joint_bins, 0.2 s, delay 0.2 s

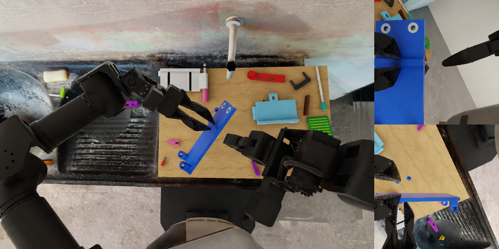R joints 50 -114 -71 -145 -24 11 62, 302 -68 285, 13 40 -91, 41 81 42, 21. L joints 90 134 72 -91 56 -26 -63, 361 -12 219, -45 -81 -38, -79 56 -26, 14. Camera 281 -5 890, 12 9 -99, 1 -100 -9

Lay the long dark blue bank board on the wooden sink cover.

142 156 119 130 143 107 147 62 128 128 128 128 128 128 128 0
